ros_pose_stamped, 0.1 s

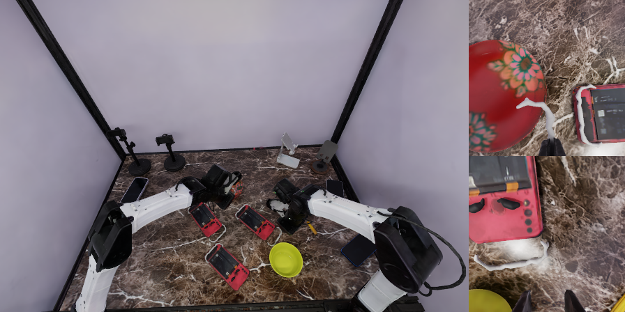R 269 -224 57, 8 8 -99, 64 -77 -1, 29. L 396 -9 84, 38 -40 -83, -73 -68 -1, 5. Camera -63 -41 826, 68 0 -73, -3 -100 -3
right_pose: {position: {x: 0.2695, y: -0.2243, z: 0.0572}, orientation: {x: -0.940, y: -0.337, z: -0.050, w: 0.023}}
right_gripper: {position: 0.0286}
left_pose: {position: {x: 0.3965, y: -0.0093, z: 0.0836}, orientation: {x: 0.876, y: -0.384, z: 0.269, w: 0.113}}
left_gripper: {position: 0.0052}

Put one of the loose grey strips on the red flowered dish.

right_pose: {position: {x: 0.2917, y: -0.2051, z: 0.0303}, orientation: {x: -0.939, y: -0.337, z: -0.063, w: 0.026}}
right_gripper: {position: 0.0287}
left_pose: {position: {x: 0.4691, y: -0.0049, z: 0.0954}, orientation: {x: 0.856, y: -0.401, z: 0.295, w: 0.138}}
left_gripper: {position: 0.0000}
